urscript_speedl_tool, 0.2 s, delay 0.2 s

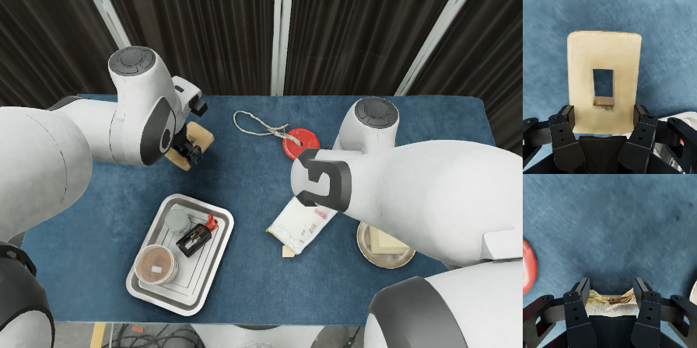R 179 827 302, 1 100 0, 71 -1 -71, 50. L -198 762 354, 0 100 0, 82 0 -57, 59. Camera 859, -1 93 37, 100 1 0

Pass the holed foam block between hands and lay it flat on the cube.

speedl(in_tool([-0.098, -0.013, -0.001, 0.00, 0.00, -0.15]), a=5) # right
rq_move(103) # right
speedl(in_tool([0.020, 0.084, -0.013, 0.01, -0.01, 0.26]), a=5) # left
rq_move(198) # left
